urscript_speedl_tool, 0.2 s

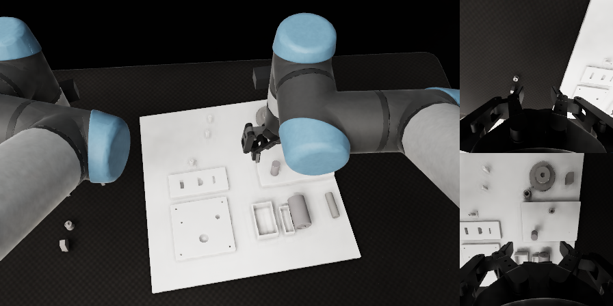R 93 660 380, 0 100 0, 99 0 16, 85. L -257 646 316, 8 98 -19, 94 -2 33, 51. Camera 760, 0 87 50, 100 0 0

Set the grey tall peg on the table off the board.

speedl(in_tool([-0.003, 0.004, -0.002, 0.01, -0.01, 0.02]), a=5) # right
rq_move(0) # right
speedl(in_tool([0.000, 0.000, 0.000, 0.00, 0.00, 0.00]), a=5) # left
rq_move(104) # left
